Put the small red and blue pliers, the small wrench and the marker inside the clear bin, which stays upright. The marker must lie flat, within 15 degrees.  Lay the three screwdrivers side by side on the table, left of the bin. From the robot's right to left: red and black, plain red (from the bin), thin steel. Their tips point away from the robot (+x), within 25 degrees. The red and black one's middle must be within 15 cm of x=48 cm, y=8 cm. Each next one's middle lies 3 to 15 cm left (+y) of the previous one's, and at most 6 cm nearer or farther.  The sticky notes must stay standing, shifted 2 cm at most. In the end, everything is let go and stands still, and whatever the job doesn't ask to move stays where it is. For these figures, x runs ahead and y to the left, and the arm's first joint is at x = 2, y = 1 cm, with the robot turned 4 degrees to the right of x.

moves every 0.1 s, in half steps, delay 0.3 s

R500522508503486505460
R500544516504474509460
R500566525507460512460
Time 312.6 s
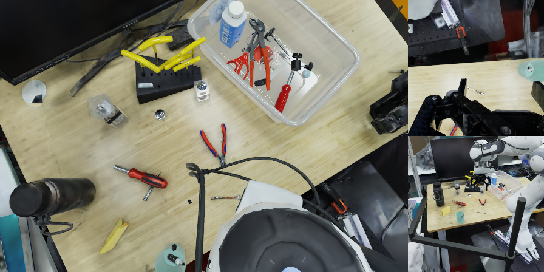C581 R514616217508596473409496459088e603521167

R502580532508452515460
R503586534509448513460
R503586536509446513467
R502586538509446513477
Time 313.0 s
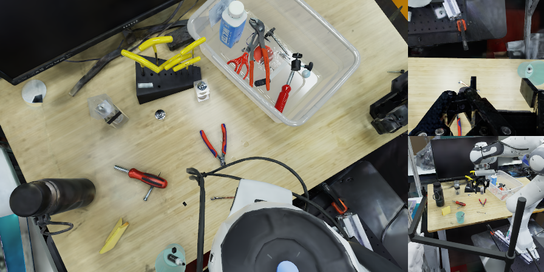C581 R513625219506597477418492444048e601520169

R502586538511446513488
R502584538511444513500
R503584536511444511500
R503584536511444511500
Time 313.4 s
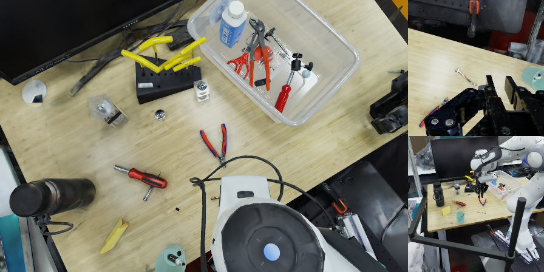C581 R513637224505598483435490424020e598519174

R502584538512444509500
R502584538512444509500
R500586537511444507500
R499580535511446507500
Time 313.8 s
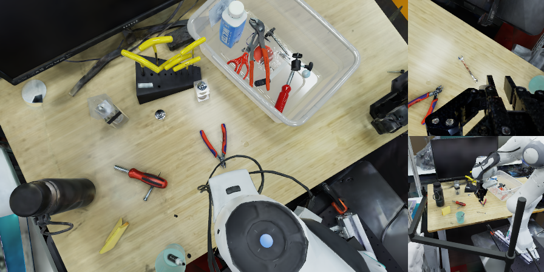C581 R513648228503599488455491411020e593518179

R500572531509452505500
R499562527509458505500
R499540520508470502500
R499532518505476504500
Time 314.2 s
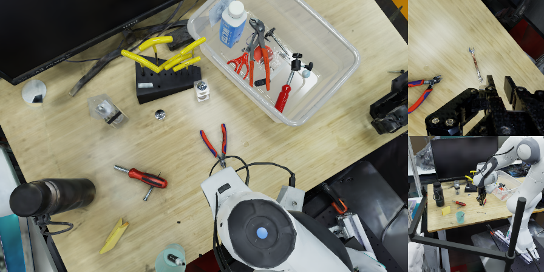C581 R513660232502600494479494402020e586518185

R500526516505478504500
R499524518505480504500
R502522517506480502500
R502522515506482502500
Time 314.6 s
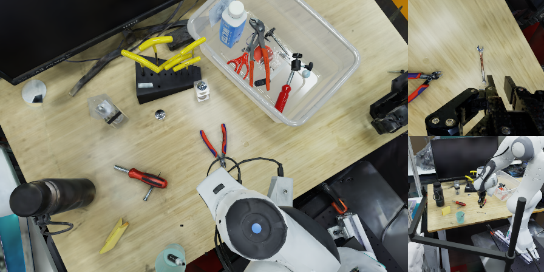C581 R512666234501600496492497400020e580518191

R500522515504482501500
R502520515503482503500
R502518515503486503500
R501512513504490501500
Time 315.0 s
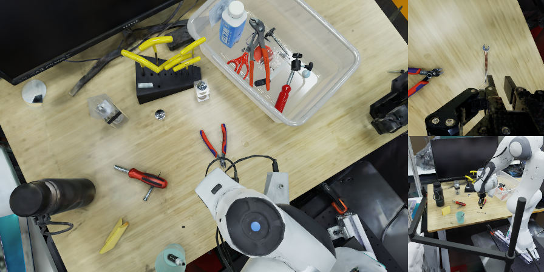C581 R512669235501600498499498400020e578519193

R501506511504492501500
R502502509504494501500
R500500508504494501500
R502498509
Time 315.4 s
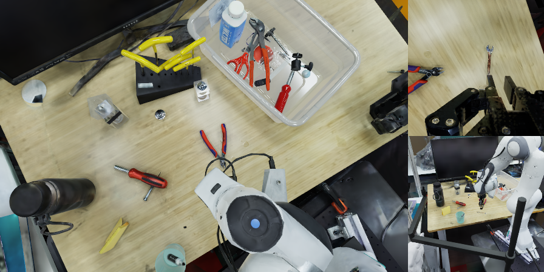C581 R512671236500600498503498400020e576519194

R502498509
R502500507
R503500505
hold
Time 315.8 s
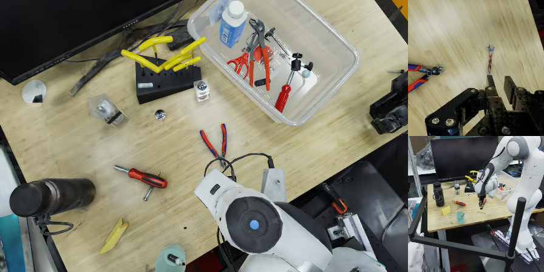C581 R512671236500600499504499400020e576519195

hold
hold
hold
hold
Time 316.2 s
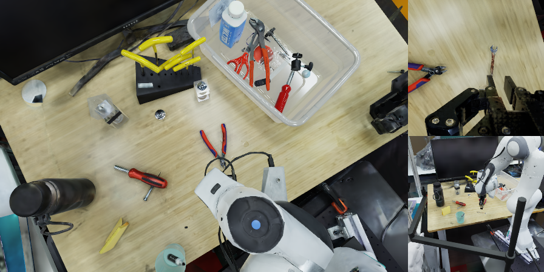C581 R513671237500600500505500400020e576519195

R498522499
R498538501500502500500
R498548501
R498552501
R498550501
R496542501498506499500
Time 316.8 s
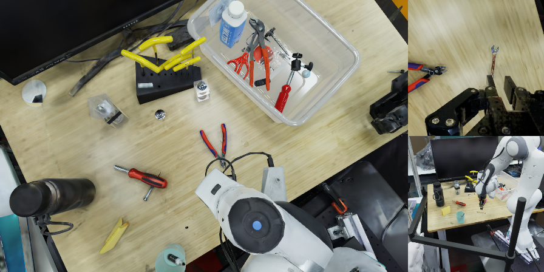C581 R513675237499600500506501400020e573520197

R493536502498506499500
R491528504498506499500
R490524506498506499500
R490524506500506500500
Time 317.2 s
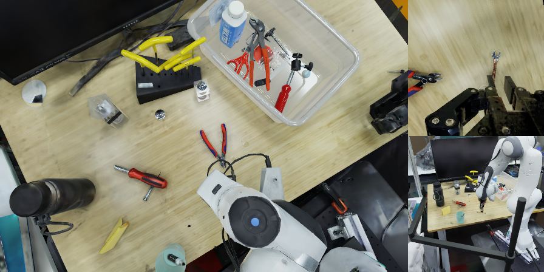C581 R513680237499600500507500400020e568522201

R490524506500506500500
R490520506500506500500
R491516504498506499500
R489510503498506499500
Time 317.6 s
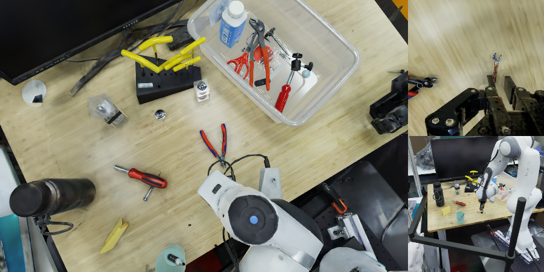C581 R513683237499600500507500400020e565523204

R489506503498506499500
R489504503500506500500
R491502504500506500500
R491502502500506500500
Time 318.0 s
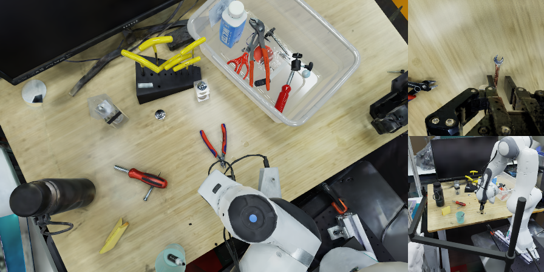C581 R513685237499600500507500400020e564524205

R496502501
hold
hold
hold
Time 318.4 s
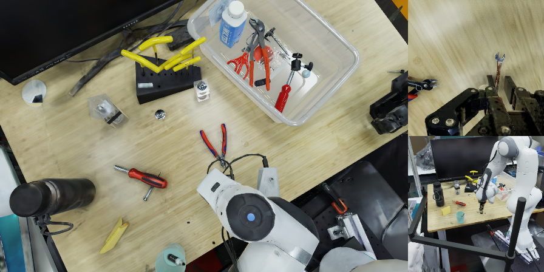C581 R512685237499600500504500400020e564524206

hold
R501500498499500498480
R501500498499500498480
R501502498499500498484
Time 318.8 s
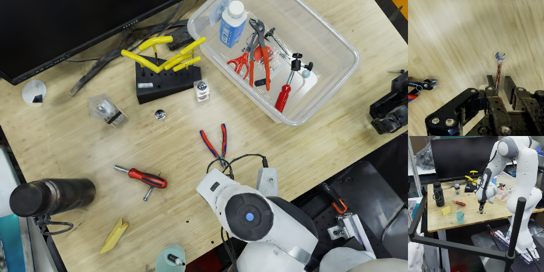C581 R512685237499600500504500400020e563524206

R503502497499500498494
R503500497499500498495
R503500497499500498495
R503500497
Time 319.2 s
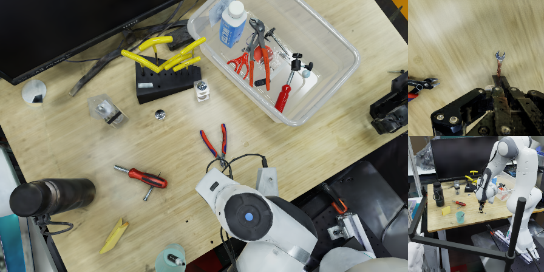C581 R512685237499600500504500400006e563524206

R503500497
hold
hold
hold
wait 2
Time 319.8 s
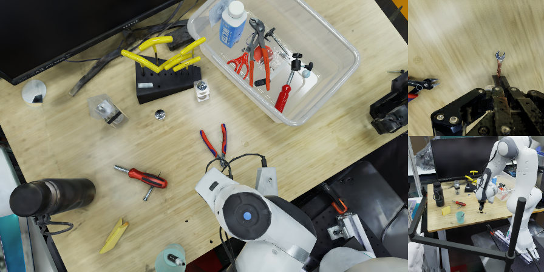C581 R512685237500600500504500400006e563524206

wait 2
R502474499
R502448499502500499495
R505416505502512499495
R500384516506526502495
R507372537507540506495
R515372552506548508495
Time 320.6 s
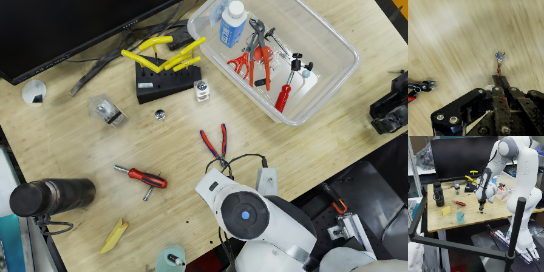C581 R513683237503600498503498400006e566523203

R527384569504554507495
R534398580502558507495
R535414584502556507495
R533426586502556507495
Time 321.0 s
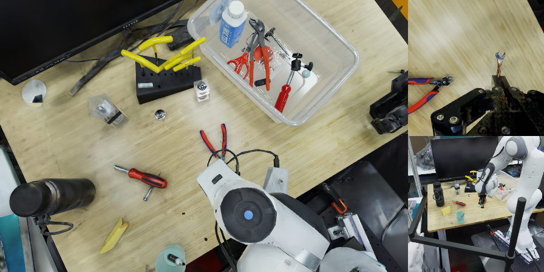C581 R515668242503600500483501402006e577519195

R521444566502542507495
R521450568502542507495
R522450572502544507495
R518456563500536506495
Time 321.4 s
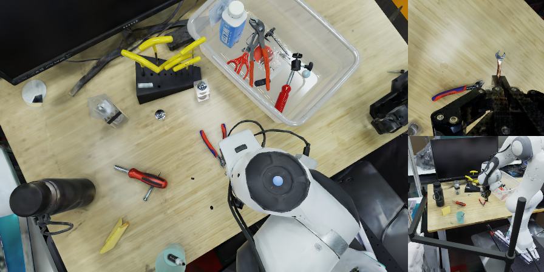C581 R521658254503600500455501411006e584518191

R522454570502538507495
R525452575503542505495
R520456565503536505495
R522454572503538505495
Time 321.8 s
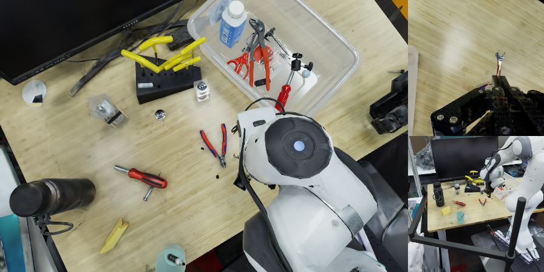C581 R525654262503600500441501419006e585518191

R525452577503542505495
R521460568503534505495
R525458575501536504495
R526458580501540504495
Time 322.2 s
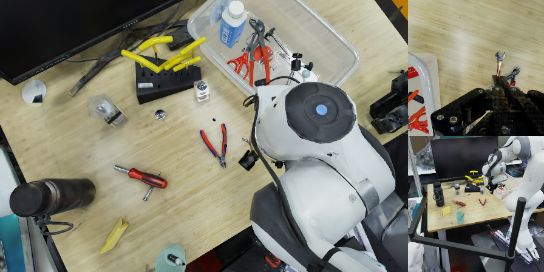C581 R529650271502600500426501433006e586518192

R520466570501534502495
R520466578501538502495
R523464583501542502495
R519470574501534502495
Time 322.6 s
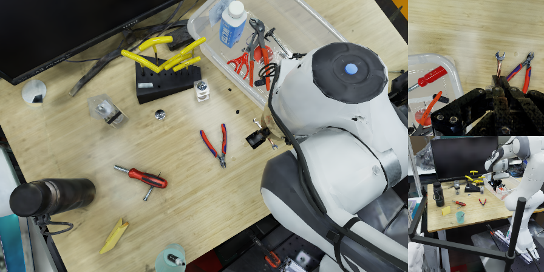C581 R534644281501600500414501449006e586518193

R524466581501536502495
R526464586501540502495
R519470574501534502495
R524468579501538502495
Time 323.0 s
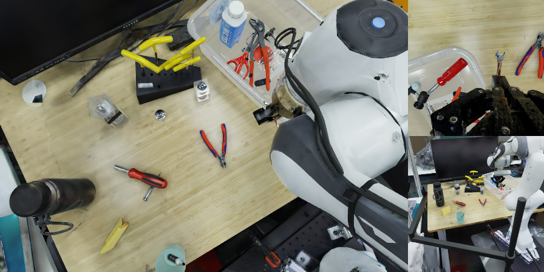C581 R537640289501600500407501464006e585518196

R525466583502540501495
R519470574502534501495
R524468581502536501495
R526466588501540502495
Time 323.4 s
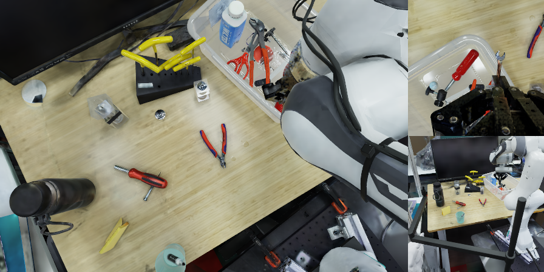C581 R542636299501600500401501486006e584518200

R523472577501534502495
R527474584501536502495
R528476588499540502495
R521480576499534502495
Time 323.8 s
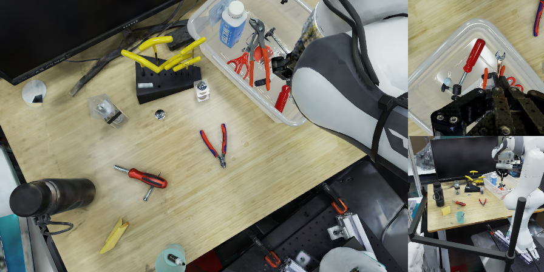C581 R546632307501600500400501502006e583519204

R520492580501534502495
R516502579501534502495
R515508575501534504495
R510506561501524504495
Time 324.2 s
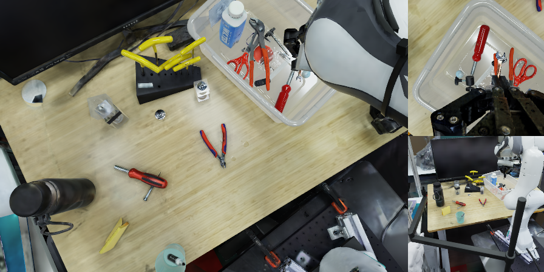C581 R551629317502600500402502520006e582521209

R504514547501520504495
R497518534500518506495
R494520529500518506495
R493518527502516507495
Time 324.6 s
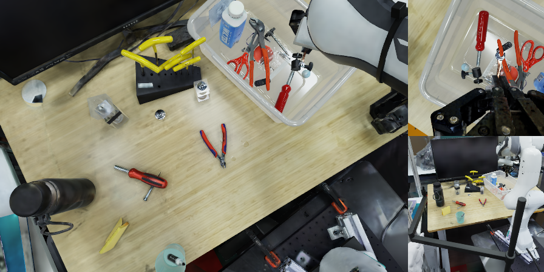C581 R554631324503600500406503534006e580523215

R493516527502514507495
R492514529504514509495
R492514529506512510495
R492514531506512510495
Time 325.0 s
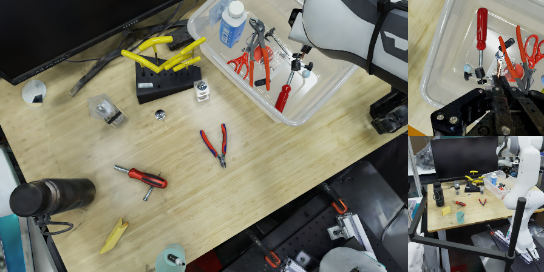C581 R555635325504600498409505541006e579524218

R492510531506510510495
R490506530506508508495
R488502528508504508495
R486498527508502508495
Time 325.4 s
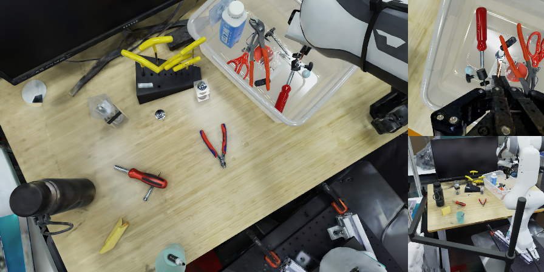C581 R555637325504600497411505545006e579525219

R487498525508502510495
R487496524508502510495
R490498520506500508495
R496500514503498505495
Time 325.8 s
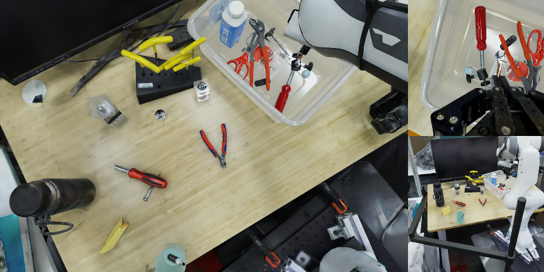C581 R555638326503600498412504547006e578525220

R498500508
hold
hold
hold
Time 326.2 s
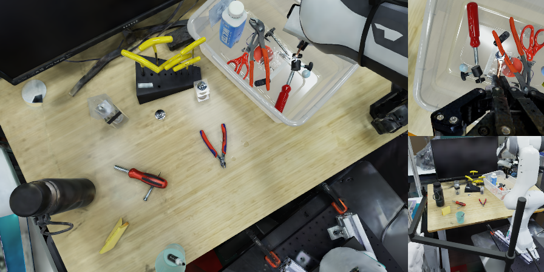C581 R554638329500600500412500548006e578525220

hold
hold
hold
R501524498
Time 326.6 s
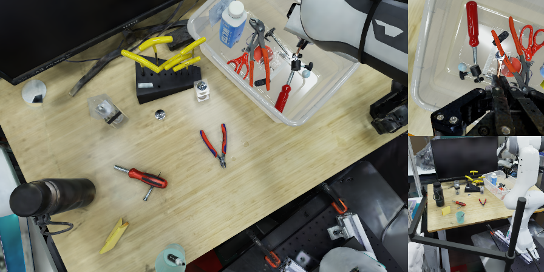C581 R554638329500600500412500547006e578526221

R501548498
R501576498
R501598496
R502602494500498500495
R502604492
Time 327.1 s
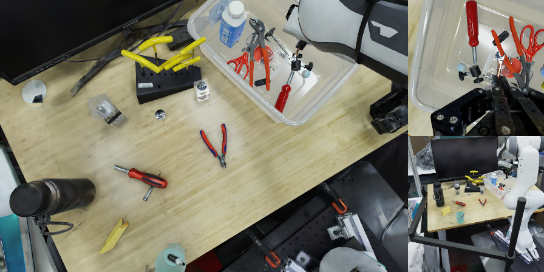C581 R554642329500600500412500547006e577527223

R500600492
R498600491500496500495
R496570491
R496568493
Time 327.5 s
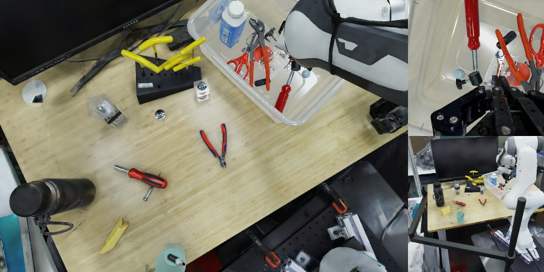C581 R554657330500600500411500546006e575531229

R496562493
R498560493
R498556493
R498548493
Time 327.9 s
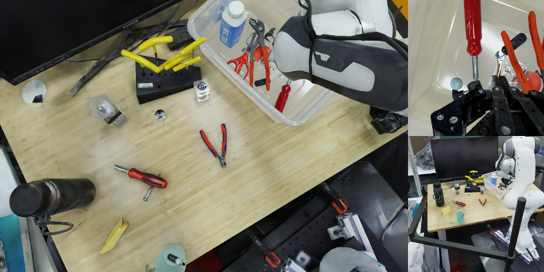C581 R554668329501600499411501545006e573535235

R496540493
R496532493
R495526495
R495520495501498502495
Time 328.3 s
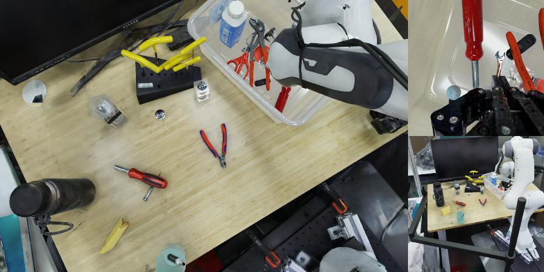C581 R555676329501600499411501545006e571538238

R495518496
R495518495
R495518495
R493514494
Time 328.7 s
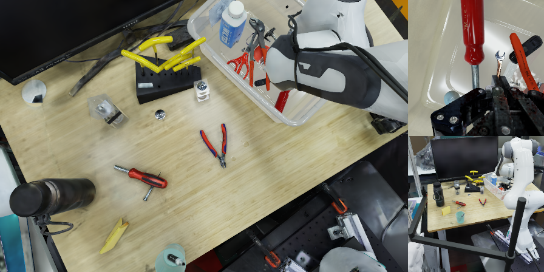C581 R555680329501600500411501545006e571540240

R493510494
R493504494
R493502496
R493500494
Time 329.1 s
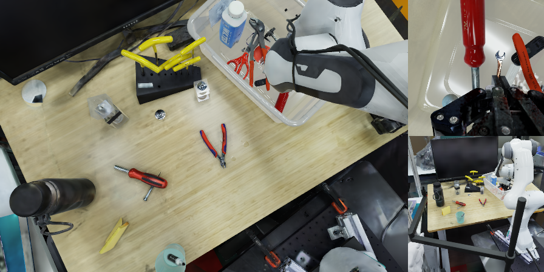C581 R555682329501600500411501545006e570541241

R493500494499498502515
R495500495499498502515
R497500495500500500513
hold
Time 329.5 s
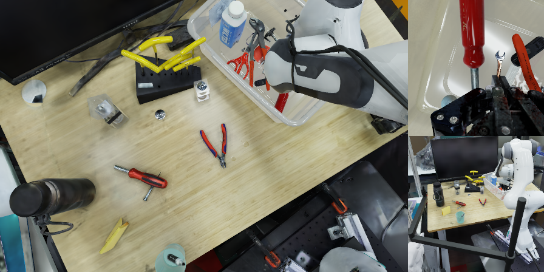C581 R554683329500600500410500544012e571541241

hold
hold
hold
hold
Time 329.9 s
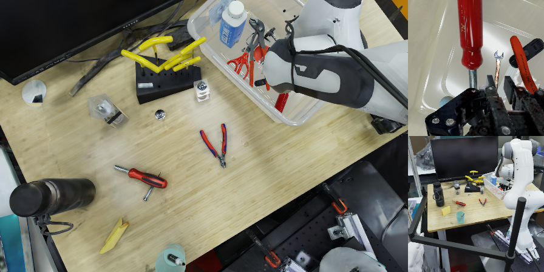C581 R554683329500600500410500544020e571541241

hold
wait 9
R504498499
R504498499
R504498499
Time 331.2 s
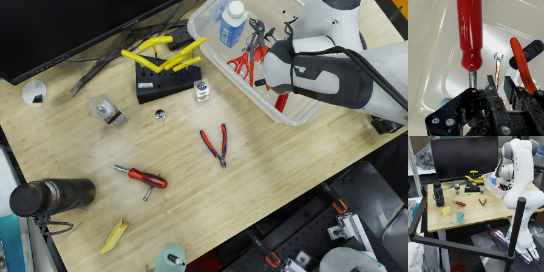C581 R554683329500600500410500544020e571541241

R504498501
R504498501
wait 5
R500474500
R500446500
R499416473491496494500
R500396440483494487500
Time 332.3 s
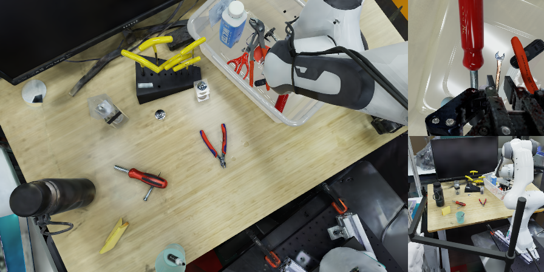C581 R554682329500600501410500544020e571539239

R498416425481494487521
R498446425482496489521
R499476434486496492517
R504496445488498492507
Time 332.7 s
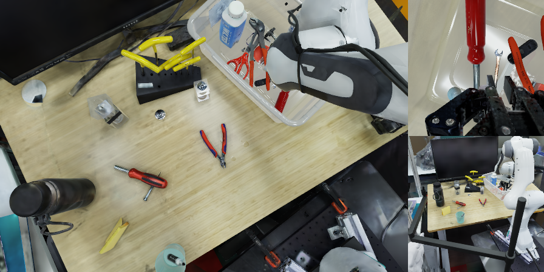C581 R554671325505600497409506542023e571536235

R505502458489498493500
R503500466489498495500
R502496469491498495500
R501494473491498495500
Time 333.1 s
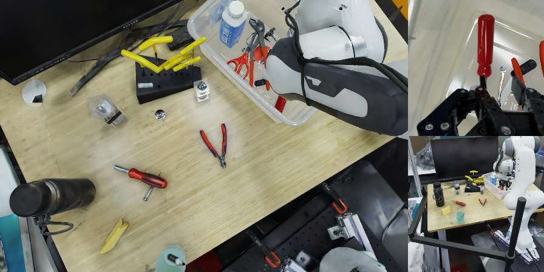C581 R554668317509599492409511540041e572532230

R501492473493498496500
R500492475493500496500
R501492482495500496500
R502492486494500498500
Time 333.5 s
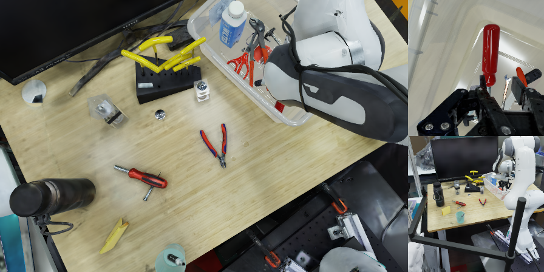C581 R554669314510599490409514539040e572531229

R503494490
R502494492
R502494494
R500494494
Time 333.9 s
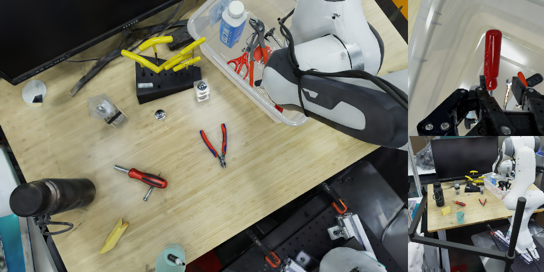C581 R554669313511599490409514538040e572531228

R499494496
R498494499
R497496503
R496498505
